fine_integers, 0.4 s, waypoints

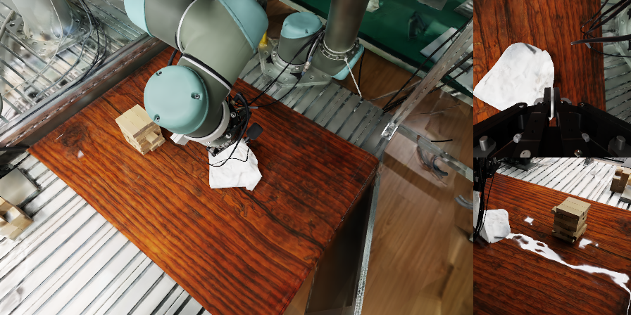R 448 94 144, -48 -10 -87, -87 13 47, 7. Camera 777 332 749, -41 -28 -87, -62 78 3
44839,9376,14401,17885,-19856,-3548,725

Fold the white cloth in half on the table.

51536,7957,9636,16397,-18169,-6513,0
